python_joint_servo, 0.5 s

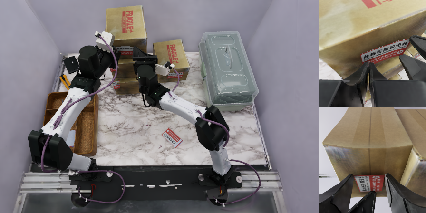R joints 50 117 95 24 46 88, 468 96 317, 100 7 1, 1 -1 -100, 52. L joints -12 84 74 2 8 0, 461 184 324, 93 -34 -14, -34 -94 1, 0. Camera -133 -19 982, 46 1 -89, 4 -100 1
right.servo_j([0.870, 2.039, 1.662, 0.413, 0.800, 1.529])
right.gripper.move(0.052)
left.servo_j([-0.216, 1.459, 1.296, 0.029, 0.142, 0.004])
left.gripper.move(0.000)

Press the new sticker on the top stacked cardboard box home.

right.gripper.move(0.046)
left.servo_j([-0.209, 1.476, 1.327, 0.026, 0.151, 0.003])
